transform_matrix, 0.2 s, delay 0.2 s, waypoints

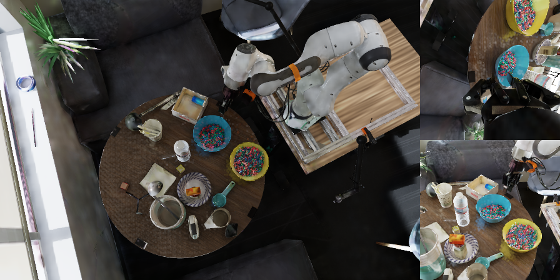R 412 -109 111, 35 24 -90, 75 50 43, 38. Camera 724 316 1455, -14 -24 -96, -88 47 1
matrix: -0.558 0.751 0.352 0.412 0.830 0.503 0.242 -0.109 0.005 0.428 -0.904 0.111; gripper: 0.038

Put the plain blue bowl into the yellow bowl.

matrix: -0.557 0.749 0.358 0.420 0.831 0.500 0.245 -0.105 0.004 0.434 -0.901 0.088
